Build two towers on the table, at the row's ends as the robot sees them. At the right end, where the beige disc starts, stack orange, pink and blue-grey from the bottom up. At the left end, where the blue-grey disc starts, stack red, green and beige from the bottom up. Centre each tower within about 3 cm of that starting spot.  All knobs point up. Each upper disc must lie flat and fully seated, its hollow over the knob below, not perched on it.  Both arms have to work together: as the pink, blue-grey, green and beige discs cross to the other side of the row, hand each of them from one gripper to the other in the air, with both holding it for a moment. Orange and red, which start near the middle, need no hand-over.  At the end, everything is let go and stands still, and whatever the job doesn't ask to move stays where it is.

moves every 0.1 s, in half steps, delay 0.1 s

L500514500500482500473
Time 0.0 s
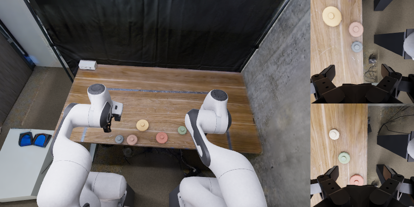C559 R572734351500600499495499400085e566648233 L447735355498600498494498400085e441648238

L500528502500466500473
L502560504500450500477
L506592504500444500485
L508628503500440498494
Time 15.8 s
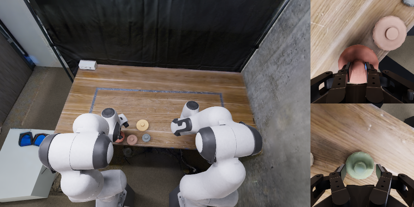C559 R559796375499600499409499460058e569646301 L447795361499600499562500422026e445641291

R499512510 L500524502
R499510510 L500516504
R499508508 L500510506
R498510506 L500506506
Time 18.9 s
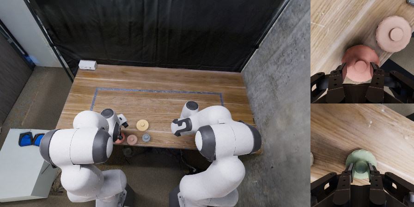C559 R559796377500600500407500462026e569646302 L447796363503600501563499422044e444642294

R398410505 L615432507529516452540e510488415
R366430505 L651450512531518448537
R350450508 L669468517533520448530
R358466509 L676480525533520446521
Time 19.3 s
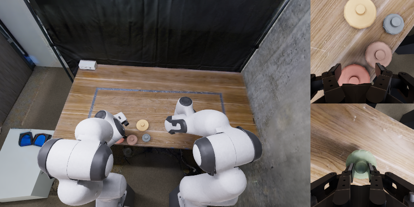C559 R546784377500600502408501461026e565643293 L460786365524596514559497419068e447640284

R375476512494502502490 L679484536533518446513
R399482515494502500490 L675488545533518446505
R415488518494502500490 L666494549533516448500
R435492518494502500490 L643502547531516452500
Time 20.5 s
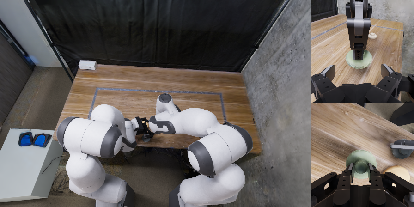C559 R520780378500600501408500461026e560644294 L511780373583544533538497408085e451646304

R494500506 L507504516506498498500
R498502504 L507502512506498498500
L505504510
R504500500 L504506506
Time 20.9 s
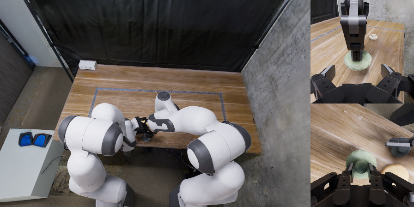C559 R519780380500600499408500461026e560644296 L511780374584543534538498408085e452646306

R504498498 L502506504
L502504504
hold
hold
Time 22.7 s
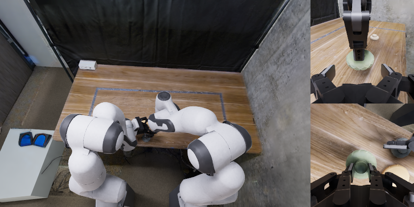C559 R519779379500600499408500461026e560644296 L512781375584542535539499408085e452647308

hold
L510500501
L520502503
L535504508
L543506511
L543510513
L531514510
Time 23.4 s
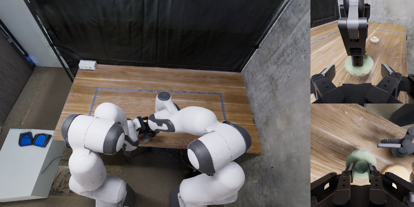C559 R519779379500600499408500461026e560644296 L516780376584540536539499408085e453647308

L523520511
L519524513
L521524513
L521524513
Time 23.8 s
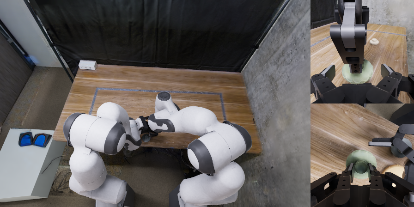C559 R519779379500600499408500461026e560644296 L519779377585539536539499408085e454648309

L523524513
L523524513
L519522511
L513520509
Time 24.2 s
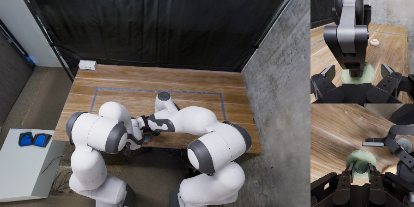C559 R519779379500600499408500461026e560644296 L521780378585540535539499408085e455649310

L508520505
L504520506
L504518504
L504518504
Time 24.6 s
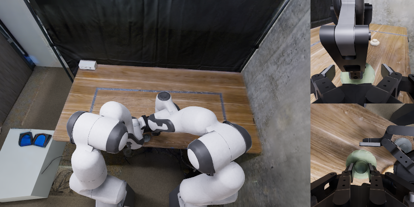C559 R519779379500600499408500461026e560644296 L522780378585540535539499408085e456649311

L504516504
L504512504500500502460
L502506504500500502460
L500502502500500500460
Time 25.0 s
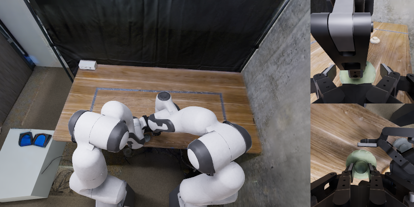C559 R519779379500600499408500461026e560644296 L523783379584542535539499408077e456650312

L498498500500500500460
L498498500500500500460
L498498500500500500460
L498498500500500500460
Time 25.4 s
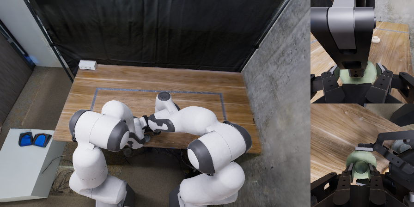C559 R520779379500600499408500461026e560644296 L523783379584542535539499408065e457650312

hold
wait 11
R498502500500500500519
R500502500500500500519
R500502500500500500519
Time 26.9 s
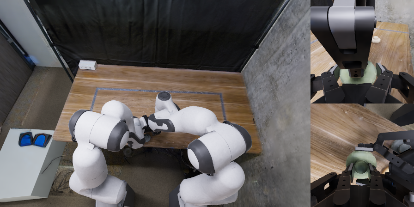C559 R519779379500600500408500461030e560644296 L523783379584542535539499408065e456650312

R500502500500500500511
L502496498
L502496496
L502496496
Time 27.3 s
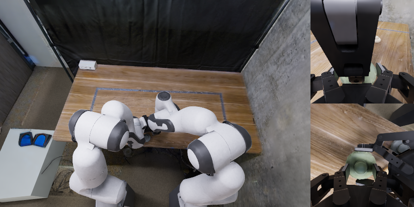C559 R519779379500600500408500461045e560644295 L523783379584542535539499408065e456650312

L502496496
L502498496
L502498496
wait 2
R502488502
R502474502
R524452502
R546434503
R594442502 L488500497
R632456501 L476500494
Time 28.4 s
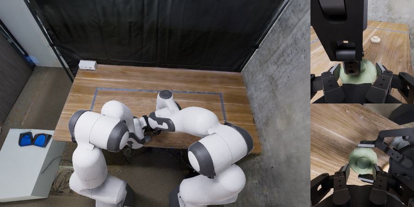C559 R521775381498600501408499461045e561643293 L523783379584542535539499408065e456650312

R658486498 L445500490
R668510491 L419500485
R662532489 L389498481
R652544492 L368496475
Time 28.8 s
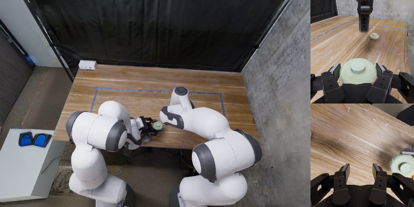C559 R544773384499600500408500462045e564642289 L516784377583544534538499407065e454649311

R642552497500498500513 L356496469
R638560501500498500513 L354494468502498494490
R631562503500496500510 L354494468502498494490
R625560506 L356494467504498496490
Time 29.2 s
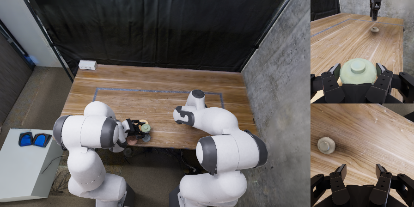C559 R566779384499600500407499463057e568643292 L494785372583544533538498407065e446647309

R611556507 L360494469
R601552509 L366494471504498496490
R583550513 L374496472504498496490
R573550515 L382498476
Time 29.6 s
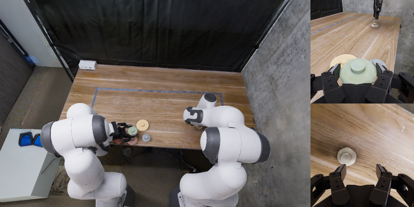C559 R584787384498600500407499463058e573645299 L472785367584544534538498408065e438647308

R549554513 L394502479
R531556512 L403508484
R517550509 L419522491
R509542507 L432538496
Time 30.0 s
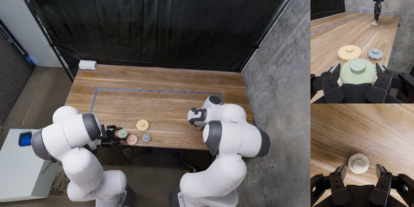C559 R591794384498600500407499463058e577648305 L456784362583543535540498408065e432647307

R507528508 L454554501
R507516508 L472564504
R509506507 L484560507
R509502507 L489554509
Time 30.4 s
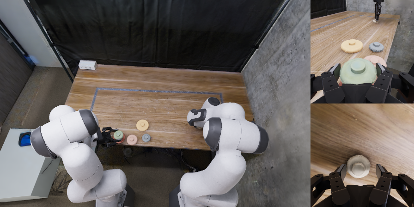C559 R591798385498600500407498462058e578650308 L450789360583543535540498408065e428650311

R508502505 L489540513
R506504504 L491528515
R504504502 L491520517
L493514516
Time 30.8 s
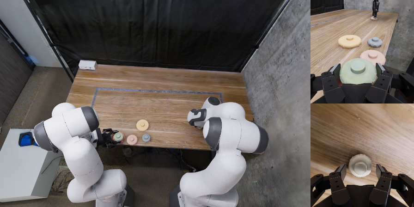C559 R592798385499600500408499461058e578650309 L450793360584543533538497408065e427653316

L493512516
L493512516
L493512514
L495512510
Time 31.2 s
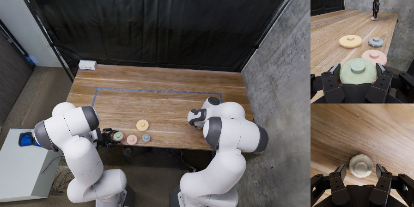C559 R592799386499600500408499461058e578650309 L450793361584542534538498408065e427654318

L496508506
L498504502
hold
L502496500
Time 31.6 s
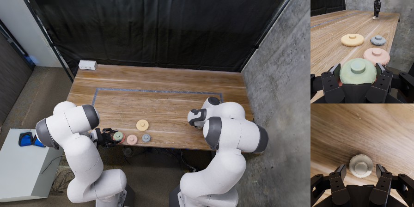C559 R592799386499600500408499461058e578650309 L449795362584542535539498408065e426656320

L502494500
L502494500
L500496500
L500496500
L500496500
L500496500
L500496500
L500496500
L500496500
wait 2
L502500496
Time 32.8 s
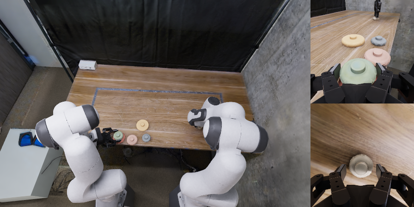C559 R592799386499600500408499461058e578650309 L449794362584541535539499408065e426655320

L502500496
L502500496
hold
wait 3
R498498498500500500460 L498506500
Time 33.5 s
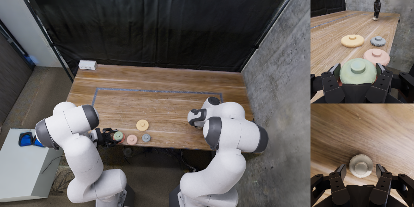C559 R592799386499600500408499461058e578650309 L449794362584541535539499408065e426655319

R498498498500500500460 L498512500
R498498498500500500460 L498518500
R498498498500500500460 L498524500
R498500498500500500465 L498528500
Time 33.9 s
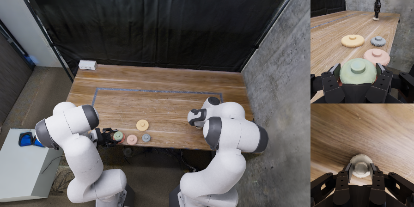C559 R592798386499600500408499461030e578650309 L449794362584541535539499408065e426655319

R498502496498500500474 L498532502
R498502496498500500475 L496530502
R498502496498500500475 L496526504
L494524504
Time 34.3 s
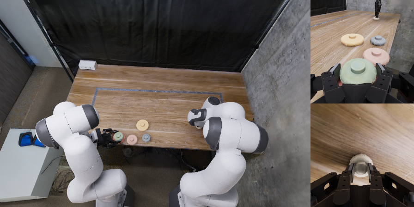C559 R592798386499600500408499461025e578650309 L449795361584541535540497408065e426656320

L494522504
L494522504
L496522504
L496520504
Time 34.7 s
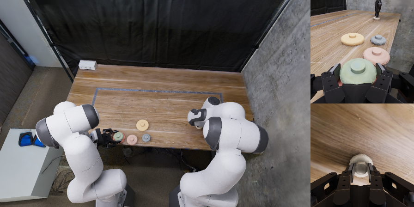C559 R592798385499600500408499461025e578650309 L449796361584541535540498408065e426656321

L498516504
L498508502
L498508502
L498508502
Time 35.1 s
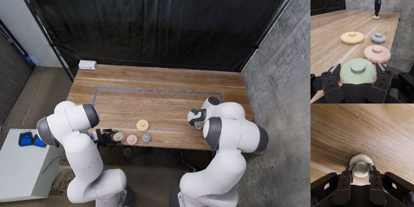C559 R592798385499600500408499461025e578650309 L449797362584541535539499408065e425658322

R500488500 L500506498500502500520
R500474500 L500504494500502500520
R494444502 L500502494500502502520
R490416505 L500498494500500500514
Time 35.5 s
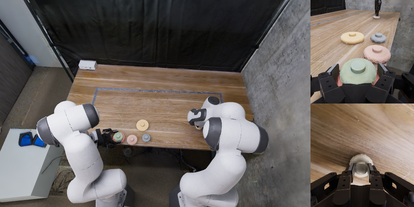C559 R591797384499600498408498461025e578650308 L449798361584541535539499408075e425658323

R448412503 L500482496500500500506
R408418500 L500466498
R369442495 L508436499
R349464486 L516406499
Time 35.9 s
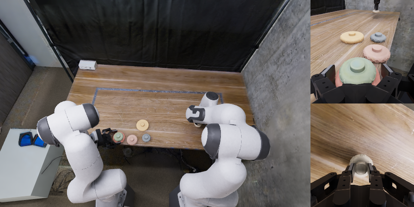C559 R584787385500600498408499461025e574646300 L449798362584541535539500408085e425657322

R344478482 L560402504498500500488
R348484482 L603408505496502502488
R353484484 L641432509494502502491
R355482487 L661452511494502502500
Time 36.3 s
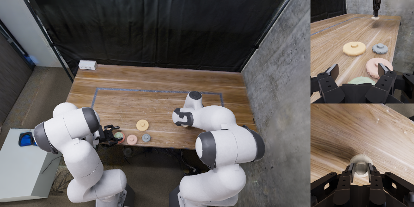C559 R560784383501600498408500460025e568644296 L456788366584540536539501408073e430651314

R361480489 L665466511494500502500
R365480491 L659474512494500502500
R377480496 L649476512
R390482501 L641476515
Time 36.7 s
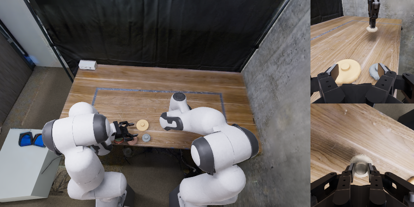C559 R538782379501600498408500460025e563644294 L481784370584540535538501408073e440648309

R408484506 L623478514
R422488509 L609478517
R441492512 L589480518
R453496513 L575482517
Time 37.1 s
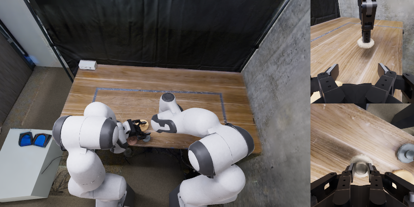C559 R524780378500600499408500461025e560644293 L501783372584541535538501407073e447647309

R469500516 L555484514
R481504517 L541488511
R489504519 L522492507
R491504517 L510494503
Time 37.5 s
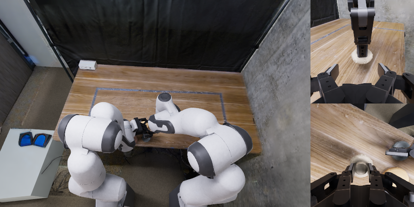C559 R520779377500600499408500461025e560644294 L510781374584541535538501407073e451647308

R493504516 L502496502
R493504516
R493504516
R495502512
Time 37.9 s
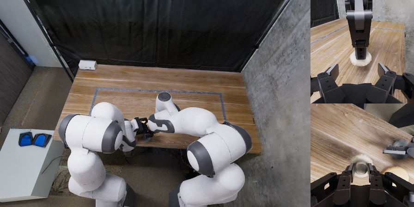C559 R520779378500600499408500461025e559644295 L511781375584541535538501407073e451647308

R499502508 L502496500
R500502504 L502496498
L500494498
L498494500
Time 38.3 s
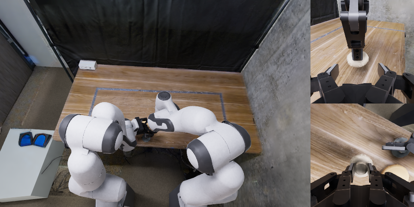C559 R519780379500600499408499461025e559645296 L511781375584542534538499408073e451647308

L496494500
L496494500
L496496498
L498496498
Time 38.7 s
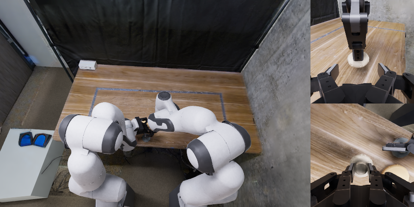C559 R519780379500600499408499461025e559645296 L511781375584542535539499408073e451647308

L500498496
L500500494
L500500494
L500502494
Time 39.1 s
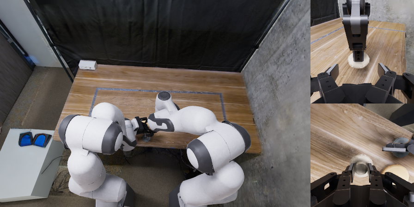C559 R519780380499600499408499461025e559645296 L511780375584542535539499408073e451647307

L498500496
hold
hold
hold
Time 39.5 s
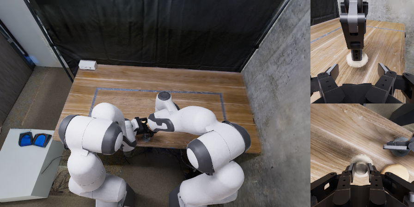C559 R519780380499600499408499461025e559645296 L511780375584542535539499408073e451647307

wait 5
L510502505
L519506511
L533508516
L541510521
L546514523
L535518520
L531522520
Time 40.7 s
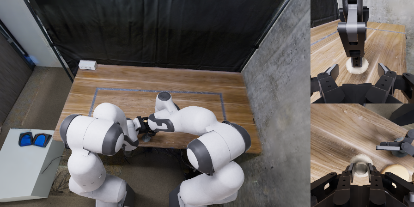C559 R519780380499600499408499461025e559644296 L515779376584541535539499408073e452647307

L527524520
L527524520
L527522518
L529522518
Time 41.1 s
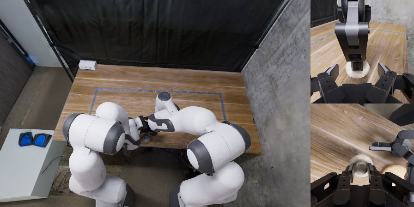C559 R519780379499600499408499461025e559644296 L517780377584541535539499408073e453648309

L529522518
L525520516
L521520515
L517520513
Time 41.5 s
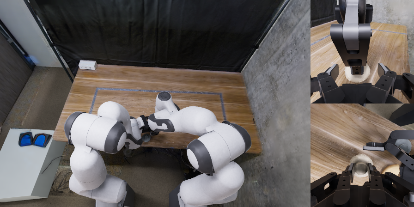C559 R519780379499600499408499461025e559644296 L520780378584541535539499408073e454648310

L513518511
L513518509
L513518509
L511516509
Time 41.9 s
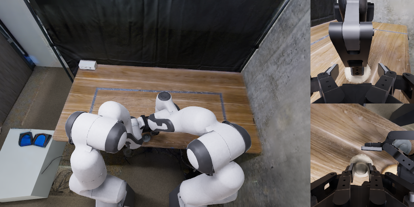C559 R519780379499600499408499461025e559644296 L520781379584541535539499408073e455649311

L507512508500500500460
L502508506502500500460
L498502502502500500460
L498498500502500500460
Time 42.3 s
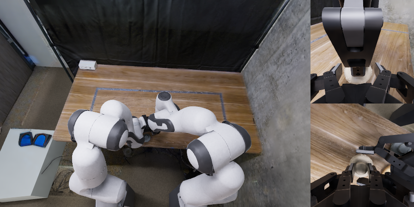C559 R519780379499600499408499461025e559644296 L522783380584542535539498408056e456650313

L498494500502500500460
L498494500502500500460
L498494500500500500460
L498494500500500500460
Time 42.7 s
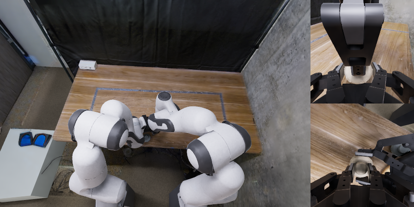C559 R519780379499600499408499461025e560644296 L522783380584542535539499408050e456650313

L498494498
L498494498
L498494500
L498494498
L498494498
L498496498
L498496498
L498496498
L498498498
L498498498
L498498498
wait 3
R502502500500500500519
R502502500500500500519
